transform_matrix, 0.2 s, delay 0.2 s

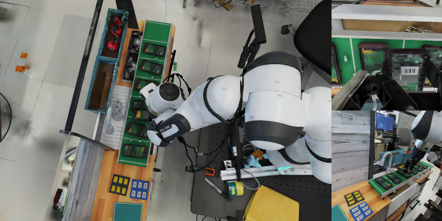R 572 -51 139, 22 5 -97, -9 100 3, 59. Camera 455 201 1291, 5 -24 -97, -98 -19 0
matrix: -0.972 -0.088 0.218 0.572 -0.080 0.996 0.049 -0.051 -0.221 0.030 -0.975 0.139; gripper: 0.059

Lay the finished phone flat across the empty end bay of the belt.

matrix: -0.968 -0.082 0.238 0.577 -0.079 0.997 0.020 -0.060 -0.239 0.000 -0.971 0.144; gripper: 0.019
